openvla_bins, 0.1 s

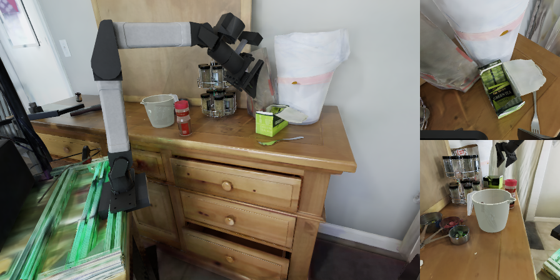R 126 -166 715, 72 34 61, 43 47 -77, 74. Camera 355, -8 -89 -46

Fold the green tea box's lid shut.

133 131 124 144 126 133 255
